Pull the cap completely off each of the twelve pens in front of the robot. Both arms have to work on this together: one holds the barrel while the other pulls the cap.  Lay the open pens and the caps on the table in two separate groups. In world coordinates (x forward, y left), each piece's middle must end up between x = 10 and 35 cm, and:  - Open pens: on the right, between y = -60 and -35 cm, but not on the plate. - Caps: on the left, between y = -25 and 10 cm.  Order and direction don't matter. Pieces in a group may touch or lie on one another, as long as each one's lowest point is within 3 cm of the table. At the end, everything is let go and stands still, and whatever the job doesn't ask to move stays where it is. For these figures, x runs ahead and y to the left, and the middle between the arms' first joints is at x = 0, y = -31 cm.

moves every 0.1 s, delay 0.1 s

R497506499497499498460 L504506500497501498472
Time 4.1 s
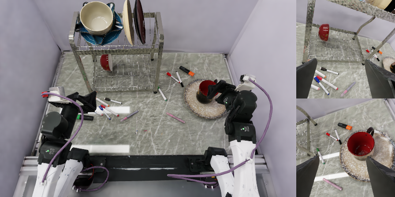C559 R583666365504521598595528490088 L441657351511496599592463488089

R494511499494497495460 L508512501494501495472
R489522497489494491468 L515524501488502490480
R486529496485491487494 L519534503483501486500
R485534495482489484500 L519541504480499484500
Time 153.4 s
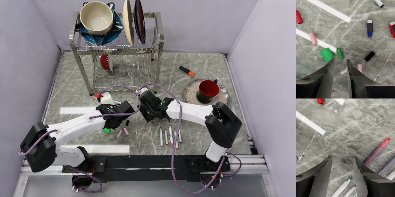C559 R503724359466584543575497566041 L459715345469577555588502548024

R455499517498478505500
R455499516498478505500
R457500515498478505500
R457500515498478504500
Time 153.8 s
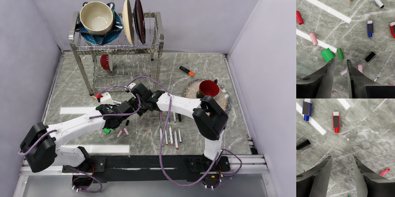C559 R489723367456582537563498578041 L459715345468577555588502548024

R459501513498478504500
R460502512498478503500
R461503511498478504500
R461504511498478504500
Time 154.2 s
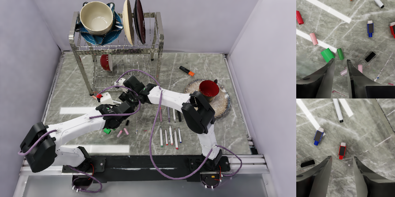C559 R477723375448580530548498587041 L459715345468577555588502548024

R462508510499478504500
R466511508499479504500
R475511502498483503500
R483515497497488502500
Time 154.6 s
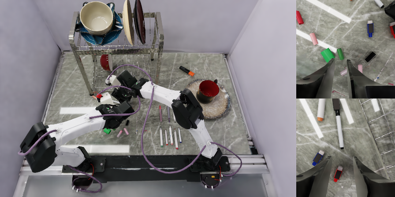C559 R466725381441577523534497594041 L459715345468577555588502548024

R488517495496492502500
R489517496496494502500
R489517497497495503500
R489513497497495503500
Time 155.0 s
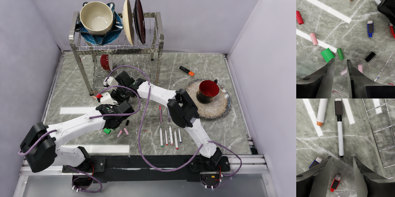C559 R465730381441578520530498595041 L459715345468577555588502548024

R489509497498496504500
R489507497498496505500
R489507497498496505500
R490508497498496505500
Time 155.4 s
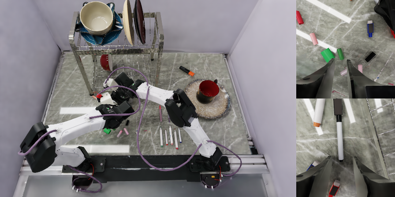C559 R464733382441578519529498596041 L459715345468577555588502548024

R491510496498496504500
R492508496498496504500
R493505495498497504500
R493504495498497504500
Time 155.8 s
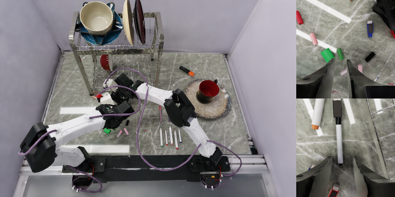C559 R463734382440578520529498596041 L459715345468577555588502548024

R494504495497497503500
R495504494497497503500
R495505493497497503500
R496504494497497503500
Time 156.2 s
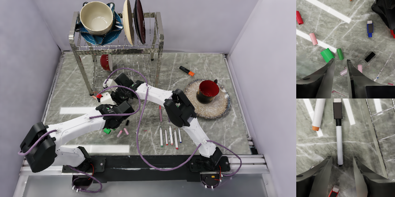C559 R462734382440577519529499596041 L459715345468577555588502548024

R497504496498498502500
R500506496
R502506497
R503505498
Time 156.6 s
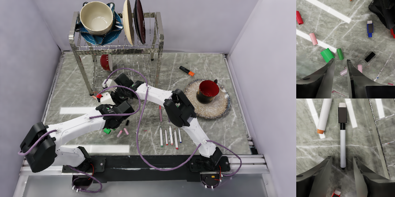C559 R461734381437576517526501596041 L459715345468577555588502548024

R502502500
R502502500
R502502499
R502502499
R502502499
R502502499
R502502499
R502502499
R502502499
R502502499
R502503499500500499460 L501499501500498498537
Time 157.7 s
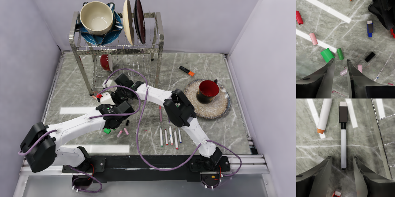C559 R461735381437576516526501596041 L459715345468577555588502548024

R502505499500500499460 L501499502500497496537
R502507498499500499473 L502497503500493491526
R502507497499500498494 L504496505500490485500
R502507497499500498494 L505494506499487480500
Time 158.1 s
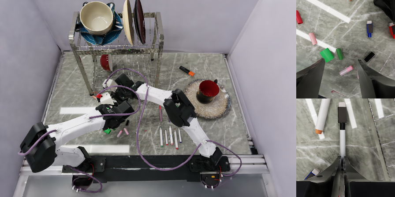C559 R461735382436575517526500596008 L459715346469578554586499551061

R502507497498500498494 L507493507499485478500
R502496497 L509494506498485477500
R501486497 L511494506497485477500
R503475493494499499494 L511492507497484476500
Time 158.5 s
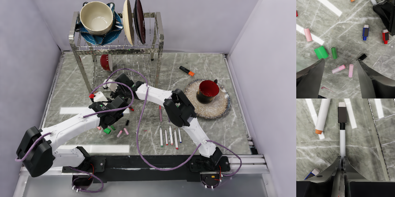C559 R461735382436575517526500596008 L459714347475583550578486561061

R505464489490499501494 L512491508497484476500
R509460481487499504494 L513489509497484476500
R512457476485499507494 L515488511498484475500
R516456470484499509494 L516487512498484475500
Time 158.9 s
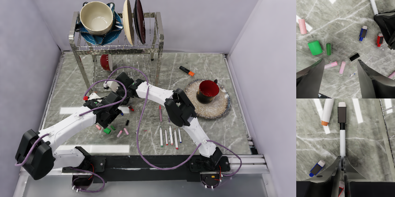C559 R465734377439579508526511596008 L459715348483589542562477575061

R517455466484498510494 L517486514498483475500
R514455465484498511494 L517486514497483476500
R511455466485498513494 L516488515497483476500
R504458477490499512494 L514489512498488481500
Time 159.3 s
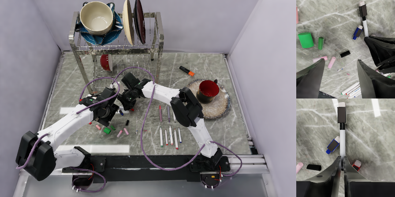C559 R473731368439579495526527593008 L460714350492593537546470584061

R503460479491499512494 L513493511497488483500
R500460483493499512494 L513496509497489484500
R502462482493499512494 L511497509497489485500
R497462490496499512494 L509497508498492487500
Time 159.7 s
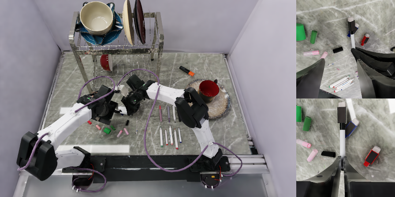C559 R479729359437576484526541588008 L462713352501594534530468590061

R495461493498499512494 L508499507498495491500
R494462495499499512494 L507502506498497493500
R495464494499499511494 L506504505498498495500
R495464495499499511494 L505504505499498495500
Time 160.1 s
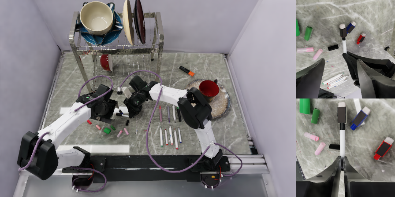C559 R481728355436574479526546585008 L463713353504594533526467591061

R494464496499499511494 L505504504499498495500
R494465496499499511494 L504505503499498496500
R494465496500499511494 L504504504499498496500
R493466498501499511494 L504504504498498496500
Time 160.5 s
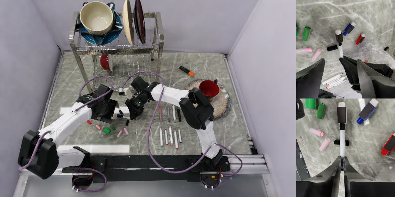C559 R482727353435572476525550583008 L463714354505594533525466591061

R492466501502499510494 L503503503498498496500
R490466503503499510494 L503502503498498497500
R490467505503499510494 L503501502499499497500
R490467505503499510494 L503501502499499497500
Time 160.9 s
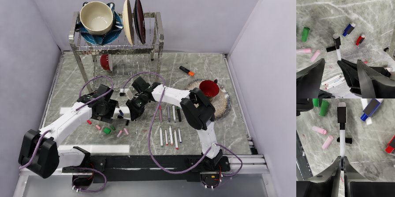C559 R483727352434571475525551582008 L463715354505594533524467591061

R490468505503499510494 L503501502499499497500
R490470505504500509494 L502501501
R491477504503500507494
R493488503502500504494
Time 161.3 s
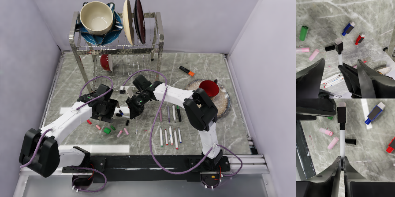C559 R481720352429567476521551583008 L464715354507594532522467592061

R496498502
R498502502
R499503501
R499504501
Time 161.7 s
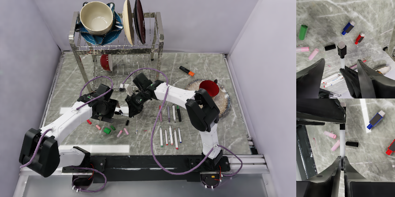C559 R480718353428565477519551584008 L464715354508594532522467592061

R500505500
R500505500
R500505500
R500505500
R500505500
R501506499
R501506499
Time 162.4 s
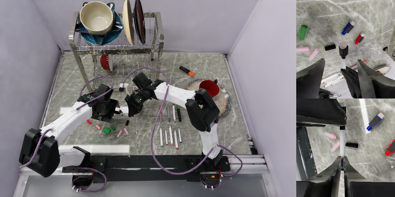C559 R480717353428565477519551584008 L464715354508594532522467592061

R501504499
R501503500
R501502500
hold
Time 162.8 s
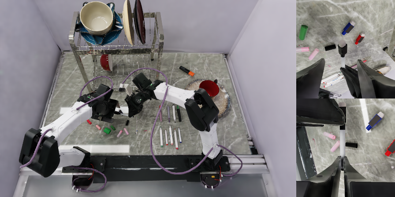C559 R480718353428565477520551584008 L464715354508594532522467592061

hold
R501499500 L498509505501497504500
R500497501 L497518510502495508500
R500497501 L497522512502495508500
R500497501 L498520511502497506500
L500511510503498503460
L501505509504499502460
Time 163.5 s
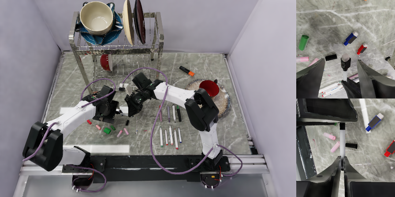C559 R480718353428565477519551584008 L463722356501595531520469593049

L501502507503499502460
L499503503501500502478
L499502500500500503483
L499500499500500503485
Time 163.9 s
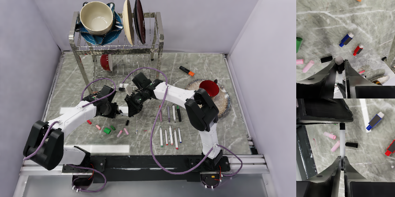C559 R480718353428566477520551584008 L463722358502594534519466592016

L499501498500500503485
L498501498500500503485
R504500498499500499494 L494499499500499505490
R507501496498501497494 L490497499500498506490
R517502491494502492494 L478493500501496512490
R528503486490503487494 L466489501501493517490
R538504481487503482494 L456484502502491522490
R546506477484504478494 L446481502502489526490
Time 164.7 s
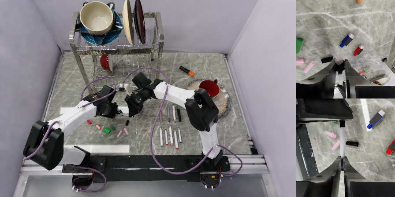C559 R481717352430567476521552583008 L462722358498594533519468593016

R554508478487504480494 L441481506503490522490
R551504483492503488494 L448482507503495514490
R548502485499507489494 L470490502497500505490
R548499485504512487494 L493497496490506499490
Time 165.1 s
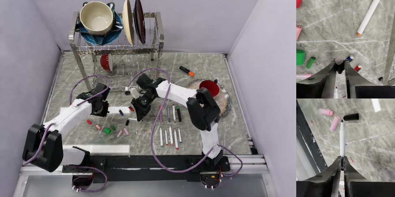C559 R496722347443576469537557573008 L445719359478592532512470595016

R544496487508516486494 L518505489484509494490
R541497489510519486494 L533508486481510490490
R539501492511522486494 L541510483480510487490
R539504493512523486494 L544510480479510486490
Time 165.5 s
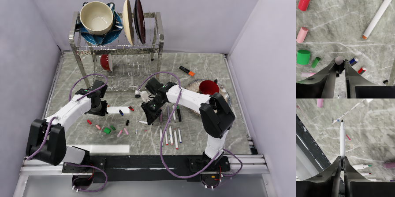C559 R508721343451585483555546570008 L449722357485597518516485597016

R539505493513524486494 L544512481481508486490
R538505493514525487494 L543514482483506487490
R537505493515525489494 L534520485489504491490
R538506494515526490494 L526523490494502494490
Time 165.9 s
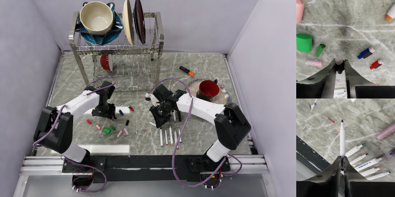C559 R518722340460592500572531562008 L459728352495600503522498598016

R538506495516526491494 L516520496498501496490
R538506495516526491494 L509519498499500497490
R538506495517526493494 L505513500499500498514
R540507495518527493494 L503509501499500498509
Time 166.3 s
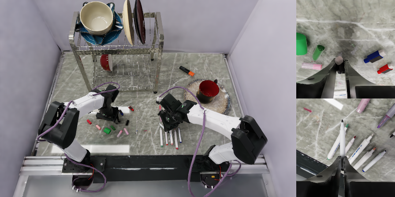C559 R530723336472593522587515546008 L463734351498600501523500597017

R541507496519527494494 L503505500499500498508
R541507497520527495494 L503503498
R542507497520527496494 L502495496
R544508496521527497494 L502488496
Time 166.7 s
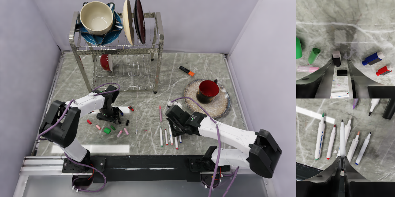C559 R540724333482589542596506528008 L463735352499600502523498597025

R547510496520525497494 L500476498500502503500
R549513495519524496494 L498465501502504506500
R544522497513518496494 L492462513507507511520
R538531498509513495494 L485467520510509517520
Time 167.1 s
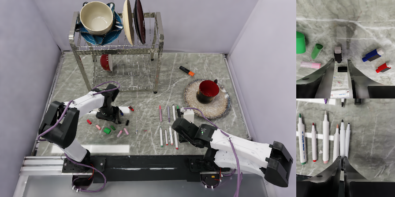C559 R550726330490580559599504511008 L463730353497600503524498597031

R528531501505509495494 L478479523509511522515
R516525503505506497494 L474487524509513526500
R505515507505504499515 L472492527508514527500
R501511508505504500515 L471495528508514529500
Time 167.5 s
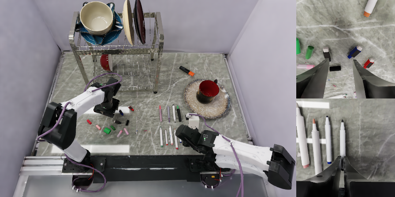C559 R555733329495580560600502506008 L458725361480597514532493595045

R503509507505503499513 L471495531508514529500
R505508505504503499500 L472494534509514529500
R507501505504503499500 L474496536510514529500
R508495504504503498500 L476498537510513529500
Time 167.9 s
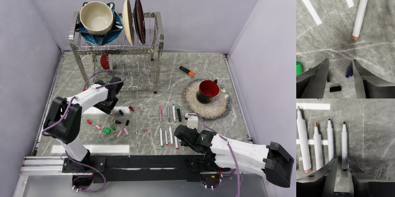C559 R554734330495580560600502506021 L450727368459589522543497590045

R508495503504502498500 L483496530508511523500
R508488503504502498500 L488500525507508516500
R507484504504503498500 L492502522506506510500
R507481505503503497500 L494505520505504507500
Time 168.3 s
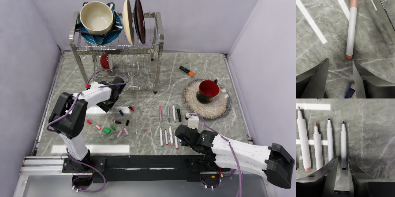C559 R554732330495579561600503505021 L446729374449580530549499587045

R508484504503503497500 L494509515502503506500
R510489503503502496500 L493509510501503506500
R510492502503502496500 L493508507501502506500
R510492502503502496500 L493507505501502506500
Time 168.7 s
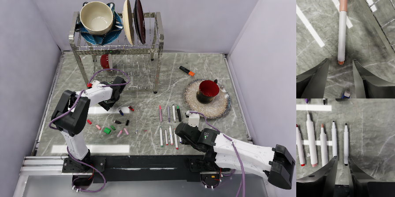C559 R554728330495579561600503505021 L446732377448579532551498586045

R508490503503502497500 L494508504500502506500
R508490504503502497500 L494509503500501505500
R508491504503502497500 L494507502500501505500
R507494503503502497500 L493504501500501505500
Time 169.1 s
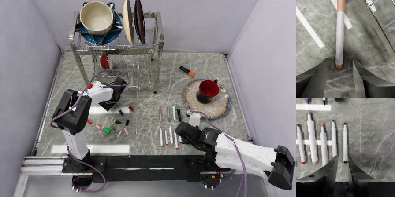C559 R554725330495579561600502505021 L446734378448579533551497586045

R508497503503502497500 L494503501499501505500
R507498503503502497500 L494503500499501505500
R507498504504502498500 L494503500499501505500
R506498504504502498500 L494503500499501505500
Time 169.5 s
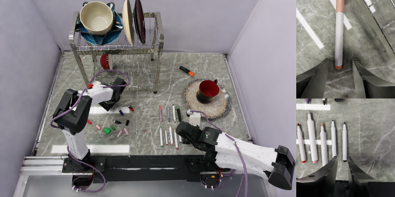C559 R555725330496579561600501505021 L446734378448579534551497586045

R506498504503502498500 L494503500499501505500
R505500503502502498500 L495503499499501504500
R503501501 L496503498498501503500
L498503497
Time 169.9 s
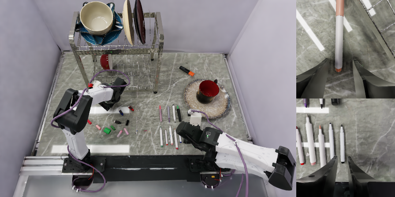C559 R556724331498578563600500503021 L445734379445576535552498586045

L499503497
L500503497
L500503497
L501503497
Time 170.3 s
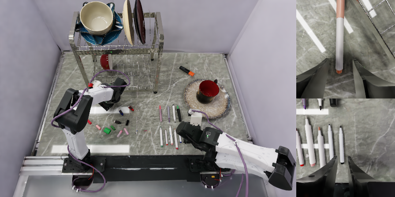C559 R556724331498577564600500503021 L444734379444576535552499585045

L501503497
L501502497
L501502497
L501502497
L501502498
L501502498
R496500501500499501540 L501502498499500499460
R492499503500499502540 L501503498499500499460
R481496506500498503528 L502503499499500498468
R470492510500497505500 L502503498499500498489
